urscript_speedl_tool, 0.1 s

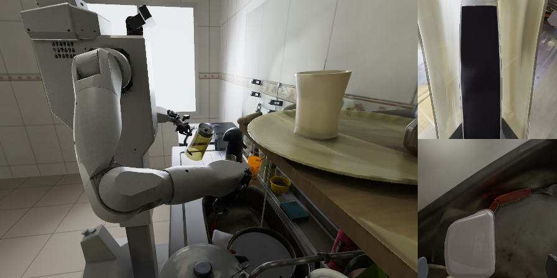R 52 574 722, -33 91 26, 45 -9 89, 89. L -136 463 1361, 66 49 -57, -63 -6 -78, 24. Camera 784, 0 34 94, 100 0 0

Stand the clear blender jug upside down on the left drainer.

speedl(in_tool([-0.030, -0.009, 0.038, 0.06, 0.02, 0.05]), a=5) # right
rq_move(1) # right
speedl(in_tool([-0.028, -0.040, 0.008, 0.00, 0.00, 0.08]), a=5) # left
rq_move(255) # left
